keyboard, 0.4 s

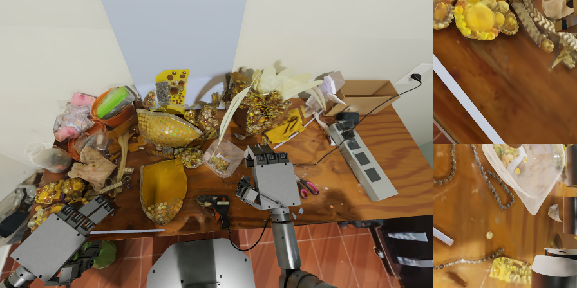R 148 528 174, -24 91 35, -41 23 -88, 25, tips -61 -74 131, -64 -103 127, -40 -121 127, -5 -90 65. L -274 608 21, 14 99 9, 15 -11 98, 69, tips -59 74 136, -71 150 129, -49 176 130, -11 105 32. Camera 674, 8 90 44, 100 -9 0

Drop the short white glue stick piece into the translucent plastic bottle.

R> d30 f63 s8 k12 e10 l2 L> z3
